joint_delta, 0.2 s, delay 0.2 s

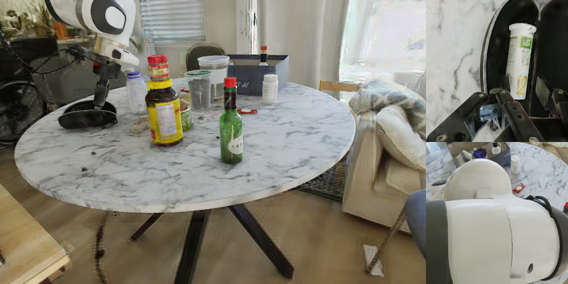R joints 137 -35 -132 -125 -20 123 55, 436 82 38, -42 13 -90, 55 83 -14, 37. Camera 85 -659 280, 70 56 -44, 61 -79 -5

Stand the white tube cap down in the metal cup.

R515484486509485513503499
